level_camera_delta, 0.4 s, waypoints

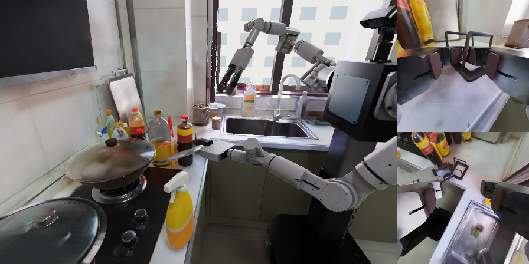R 158 241 1234, -46 86 -22, -28 9 96, 101. L -50 517 1070, -71 14 69, 69 0 72, 6. Camera 767, 0 38 92, 100 0 0

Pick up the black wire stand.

R500503497500500500500 L501458502500500500501
